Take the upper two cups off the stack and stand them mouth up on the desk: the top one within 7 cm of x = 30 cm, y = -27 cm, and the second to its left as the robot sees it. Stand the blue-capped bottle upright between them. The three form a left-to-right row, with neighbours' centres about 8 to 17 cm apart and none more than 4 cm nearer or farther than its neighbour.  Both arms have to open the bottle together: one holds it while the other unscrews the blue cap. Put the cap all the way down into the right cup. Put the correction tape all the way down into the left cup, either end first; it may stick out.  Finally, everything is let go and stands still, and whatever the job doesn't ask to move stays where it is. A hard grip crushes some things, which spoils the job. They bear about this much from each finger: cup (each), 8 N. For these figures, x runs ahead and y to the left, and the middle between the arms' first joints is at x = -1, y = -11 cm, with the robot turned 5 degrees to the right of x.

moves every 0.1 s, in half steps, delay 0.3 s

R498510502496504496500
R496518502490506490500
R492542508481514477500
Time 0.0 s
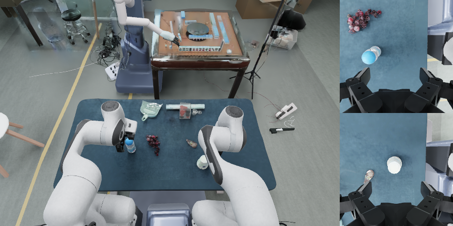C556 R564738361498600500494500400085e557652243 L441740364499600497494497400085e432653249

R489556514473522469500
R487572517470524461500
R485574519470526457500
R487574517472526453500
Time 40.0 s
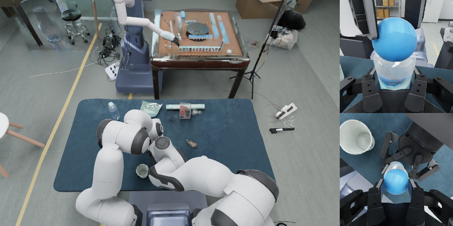C556 R494779347499600503566499575042e554645275 L494799343520539410402500478053e455674342

R500494500500396498490
R500494500500396498490
R500494500500396498490
R500494500498418500490
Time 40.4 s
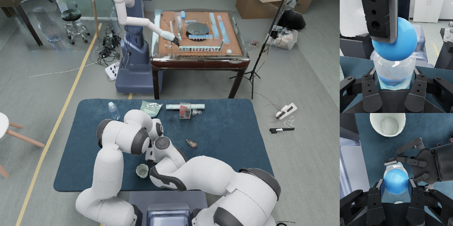C556 R494778347500600503490497599041e557645276 L494799343520539410402500478053e455673342

R500496498498442500490
R500494498500472500490
R500492498500492500490
R500484498
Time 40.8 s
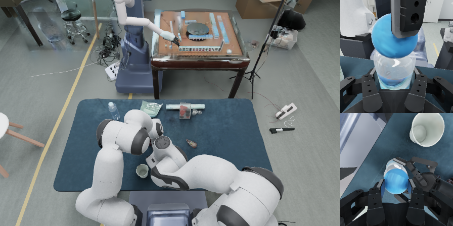C556 R494777347499600503437498578040e559645277 L494799343520539410402500478053e455673342

R500478498
R500478498
R500482498
R498490498
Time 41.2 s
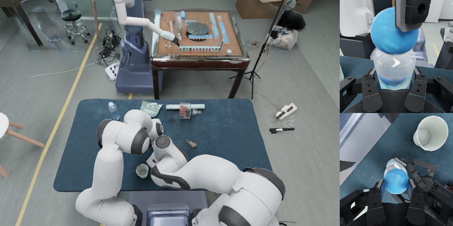C556 R494775347499600503431498572040e560645276 L494799343520539410402500478053e455673342

R498494498
hold
hold
hold
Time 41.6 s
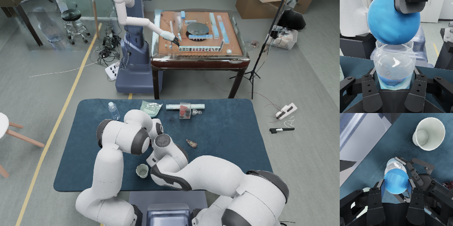C556 R494773347499600503431498572040e561645274 L494799343520539410402500478053e455673342

hold
hold
hold
hold
hold
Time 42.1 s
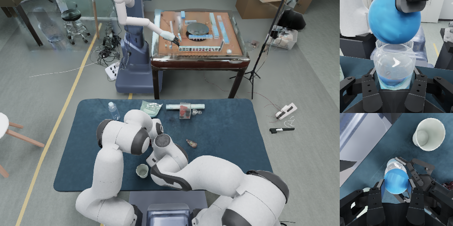C556 R494773347499600502431498572040e562645274 L494799343520539410402500478053e455673342

R516494499 L500500504500500500520
R532490499 L498500508500500500520
R574502497 L497500512500500500520
R606518497500500498490 L497494512498500500512
R628536496 L497488518
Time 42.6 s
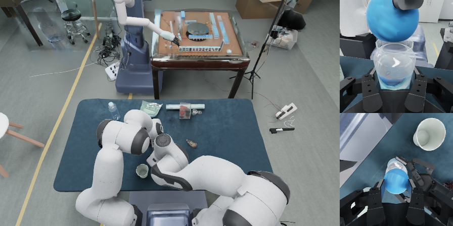C556 R495772347499600502431498572040e563645273 L494799344520539410402500478057e455674342

R628540500500500500490 L497486524
R608550499 L492470546
R588558500 L489454562
R546558502 L485420561502502502500
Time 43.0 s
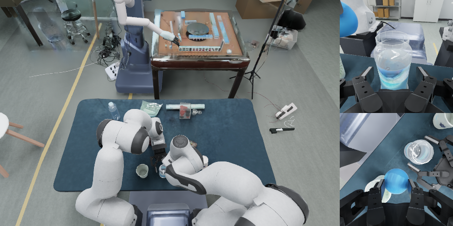C556 R520777346500600500431500573040e570647266 L493799347520539410402500478073e454674343

R524558503 L482398545504502502500
R506542506500500500490e481492565 L471410517516502505500
R502530504e490496552 L460440504526500505500
R500512504 L464474490520500505500
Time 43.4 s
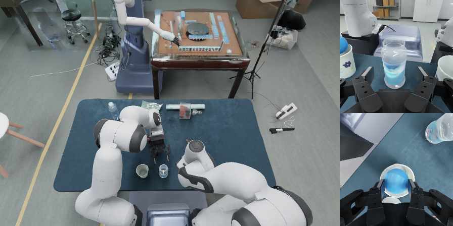C556 R532789345500600500431499573040e570646269 L490786359519541411402500479073e451671340

R498504502 L478484489512500503500
L494496498
hold
L502494498
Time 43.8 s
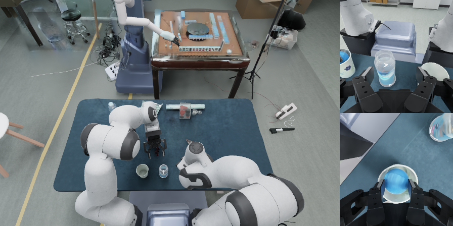C556 R533792346499600500431500573040e568645276 L483778359518553417402499479073e447661331

L502494498
L502494498
L502494498
hold
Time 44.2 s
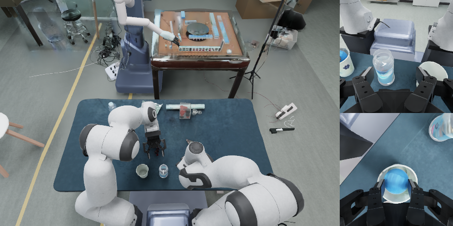C556 R533792346499600500431500573040e568645276 L483778359517555418402499479073e447660329

hold
hold
hold
R502498500498500500518 L486492501506500502500
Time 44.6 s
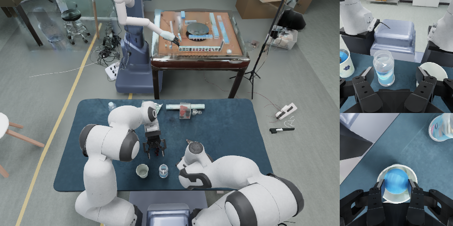C556 R532792346499600500431499573040e568645276 L483777359517554418402499479073e447660328

R502494500498500500518 L472486505514498505500
R502490500498500500518 L438468507530496511500
R500488500500500500509 L416456508541496514500
R500468498 L400446507549494516500
R500450498 L396446507551492518500
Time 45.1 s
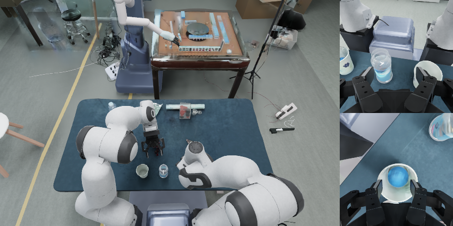C556 R533792346500600500431500573054e568646275 L479775361516561422402498478073e445657323

R516454535502528504500e537508470 L395450509551492518500
R533476572504556510500e507500520 L395450511551492516500
R543510600503566514500 L397448511549492514500
R535522602501570514500 L397448511549492514500
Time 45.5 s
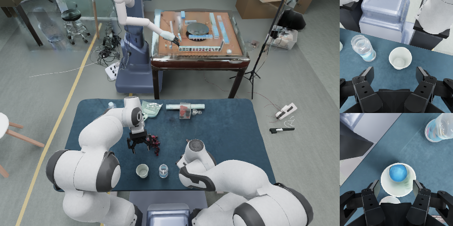C556 R533783348498600501438498579058e571646271 L456762364510588453404496471073e435646291

R533530600499570516500 L411456510543494514500
R531530602499570518500 L426464507537494512500
R531528600497568520500 L452480506524496507500
R531528598497566520500 L468488505514498505500
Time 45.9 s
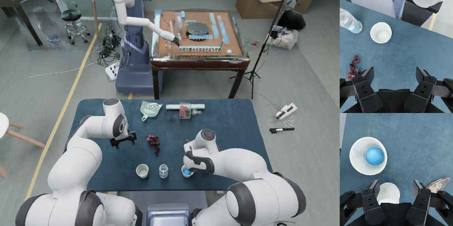C556 R541786366491599505480493598058e568646281 L438752367504599484406498465073e429647266

R524524583495554518500 L488496503
R521520569495544516500 L496500504
R514512543497530512500
R509504528500518508500
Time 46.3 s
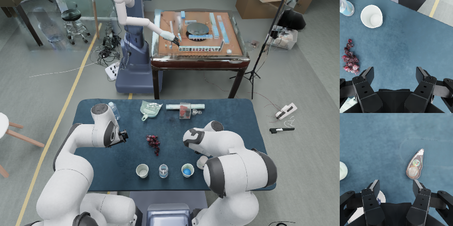C556 R549792386482598511532496595058e555648300 L429747368500600499407500463073e429651253

R500502508500506504500
R498500504
hold
hold
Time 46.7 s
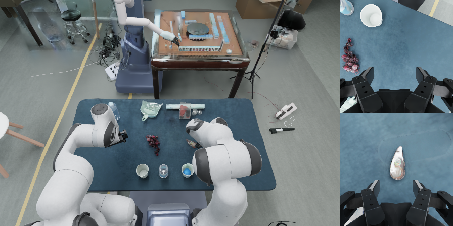C556 R552795395478597513550500586058e548652309 L429747368500600500407500463073e429651252

hold
R496512502
R494526504
R490550508
R487562513
R487558513
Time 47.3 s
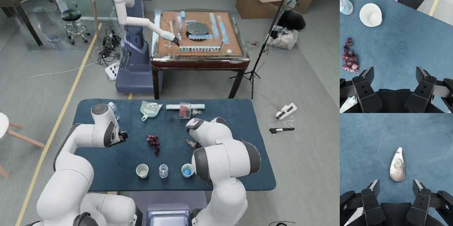C556 R551797395477597513550500587058e546654312 L429747368500600500407499463073e429651253

R491546512
R494528508e507516526
R496522506e513512521
R498510506
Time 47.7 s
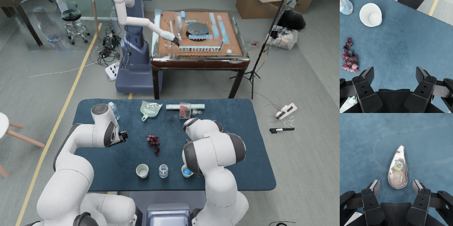C556 R549808396478597512550501587058e541659320 L429747368500600500407499463073e429651253

R500504504
R496500502
R500500500
hold
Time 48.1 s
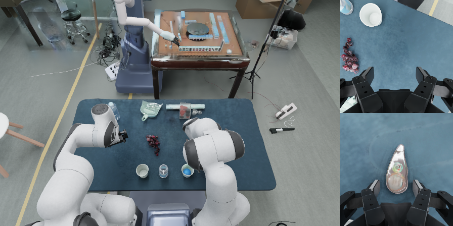C556 R548811397477597513550500587058e542662324 L429747368500600500407499463073e429651253

R500500502500500500460
R500500502500500500460
R500500500500500500460
R500500500500500500465
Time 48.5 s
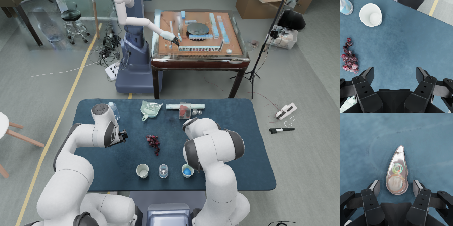C556 R548811397477597513550500587055e541662324 L429747368500600500407499463073e429651253

R500500498498500500474
R500500498498500500474
R500500498500500500474
hold
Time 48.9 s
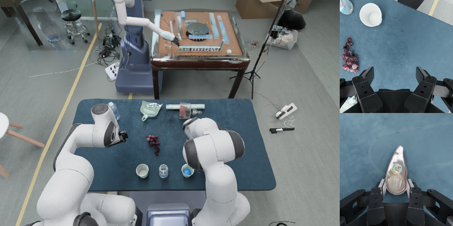C556 R548811397477597513550500587036e541662324 L429747368500600500407499463073e429651253

hold
hold
hold
R500484500
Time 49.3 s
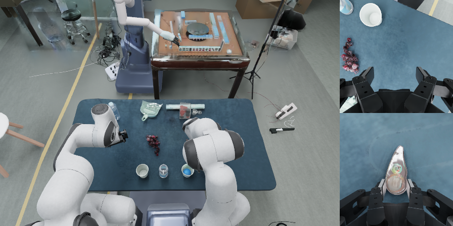C556 R548811397477597513550500587036e541661324 L429747368500600500407499463073e429651253

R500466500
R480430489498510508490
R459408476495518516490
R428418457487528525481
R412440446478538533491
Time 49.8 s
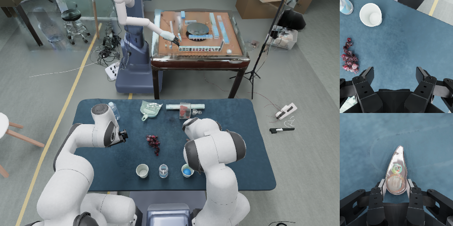C556 R547807397477596513551501586032e543659320 L429747368500600500407499463073e429651253

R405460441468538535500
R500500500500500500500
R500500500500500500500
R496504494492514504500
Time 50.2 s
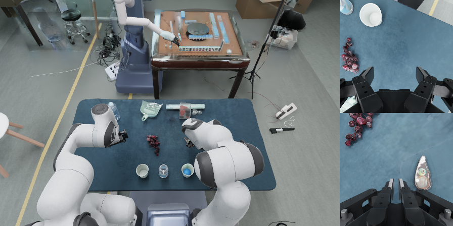C556 R532793388460591508567523570010e550651306 L429747368500600500407499463073e429651253

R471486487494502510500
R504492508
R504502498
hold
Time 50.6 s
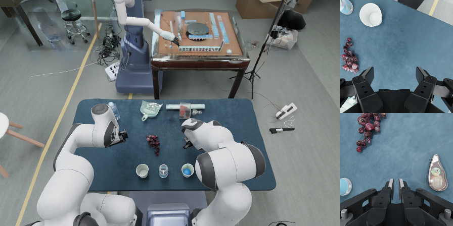C556 R529791387457590507569527567010e550650305 L429747368500600500407499463073e429651253

hold
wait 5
R512500507504498496540
R521502513508496492540
R545506528515492481540
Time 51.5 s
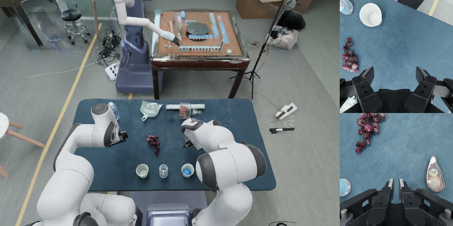C556 R529792387457590507569528567010e550650305 L429747368500600500407499463073e429651253

R560512537519486473536
R564514539515486471527
R554512535509486476518
R537506526505490484509
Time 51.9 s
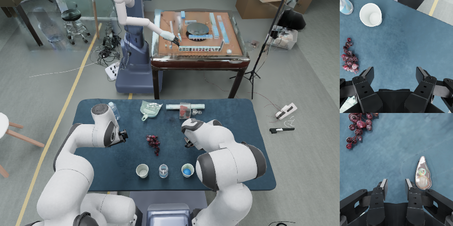C556 R538792392468594514567512574041e550650306 L429747368500600500407499463073e429651253

R523504517502494490500
R510504506500498494500
R506502504
hold
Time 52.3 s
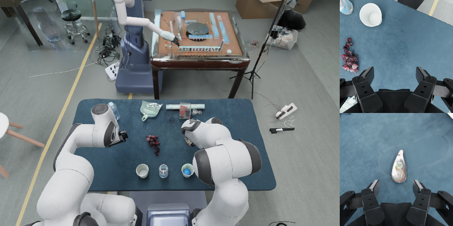C556 R545794396478596516562501578059e548652309 L429747368500600500407499463073e429651253

hold
hold
hold
hold
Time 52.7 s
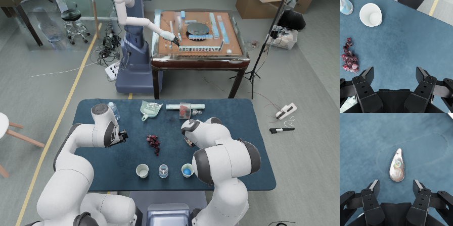C556 R546794397480597516562500579059e548652309 L429747368500600500407499463073e429651253

R498516504
R494528506
R487552511
R485562515
R487558515
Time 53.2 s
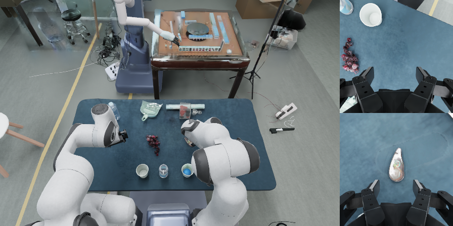C556 R546796397480597516562500579059e547653311 L429747368500600500407499463073e429651253

R491546512
R492528508
R496524506
R496512504
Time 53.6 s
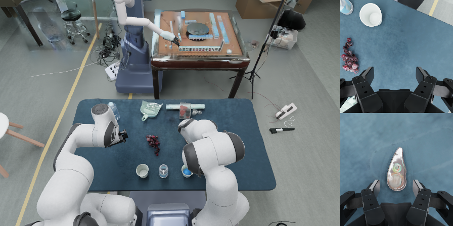C556 R544807399481597516562500579059e540660320 L429747368500600500407499463073e429651253

R498504502e512502507
Re514496501
hold
hold
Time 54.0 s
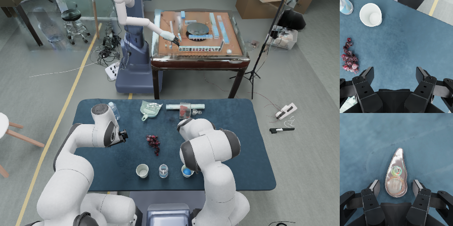C556 R543811400480597516562500579059e539663324 L429747368500600500407499463073e429651253

hold
hold
hold
hold
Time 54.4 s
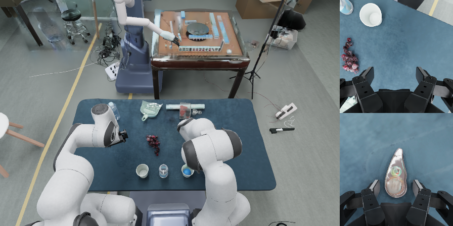C556 R543811400480597516562500579059e540662324 L429747368500600500407499463073e429651253

R500500500500498500460
R500500500500498500460
R500500502500498500460
R500500502500500500465
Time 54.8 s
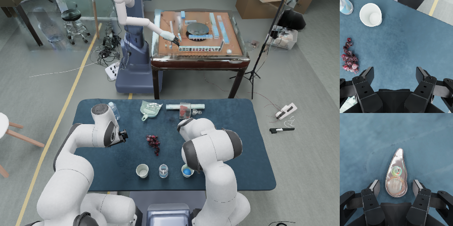C556 R543811400480597516562500579057e540662324 L429747368500600500407499463073e429651253

R500500500500500500474
R500500500500500500474
R500500500500500500474
hold
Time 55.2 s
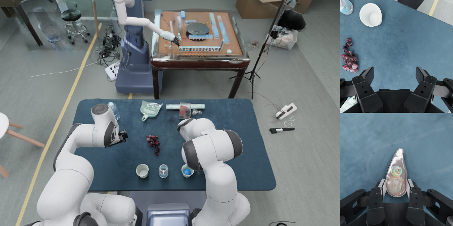C556 R543811400480597516561500579036e540662324 L429747368500600500407499463073e429651253

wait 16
R500484500
R500466500
R483432487498508508490
R463414472495516516490
R432422451489526530490
R415442440482534537490
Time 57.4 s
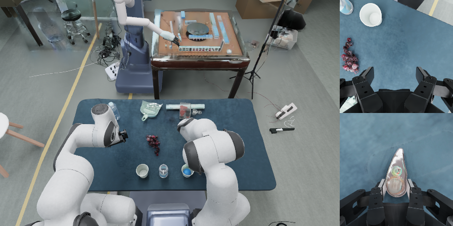C556 R542805400478596516563501577036e543658318 L429747368500600500407499463073e429651253

R409462436472536539490
R409462440468534537490
R409462440458530532490
R411464442453528530490
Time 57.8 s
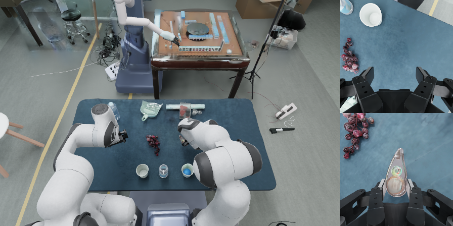C556 R525791389458590512576528559036e549650305 L429747368500600500407499463073e429651253

R413468442445524523490
R414470446443522517490
R416470446438518509490
R416472448434514505490
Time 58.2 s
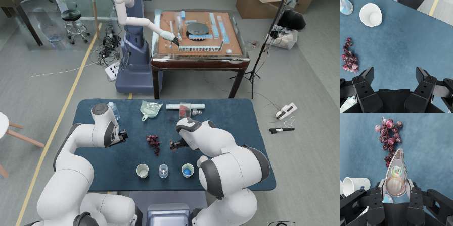C556 R508784378441581496576557531036e551649300 L429747368500600500407499463073e429651253

R422474450432510497490
R424474452432508491490
R422474452433504481490
R422474452433502477490
